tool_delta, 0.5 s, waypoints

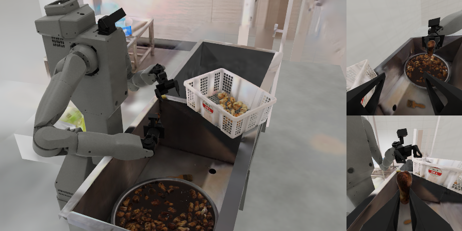R -80 997 1402, 16 -1 99, 99 -1 -16, 18. L -14 948 1563, 33 25 -91, -93 25 -27, 89. Camera 1149, 0 56 83, 100 0 0

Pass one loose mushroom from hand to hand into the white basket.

R500500500500500500497 L559548516450504496500
